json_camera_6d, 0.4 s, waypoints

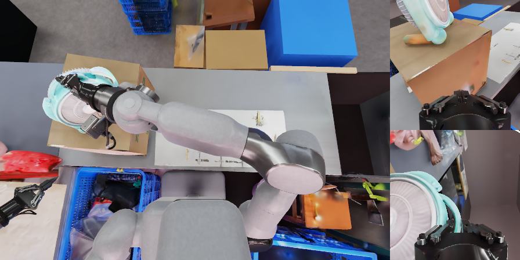R -383 -141 574, -85 -35 40, -23 -44 -87, 13. L -514 178 754, 50 -50 71, 72 69 -2, 0. Camera 1081, -1 -24 -97
{"right": {"position": [-0.383, -0.141, 0.574], "rotation": [-0.479, 0.828, -0.290, -0.226, -0.436, -0.871], "gripper": 0.013}, "left": {"position": [-0.514, 0.178, 0.754], "rotation": [0.481, -0.519, -0.706, 0.721, 0.692, -0.018], "gripper": 0.000}}

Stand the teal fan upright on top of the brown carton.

{"right": {"position": [-0.385, -0.136, 0.581], "rotation": [-0.475, 0.830, -0.293, -0.237, -0.441, -0.865], "gripper": 0.000}, "left": {"position": [-0.514, 0.179, 0.754], "rotation": [0.481, -0.520, -0.706, 0.721, 0.692, -0.018], "gripper": 0.000}}
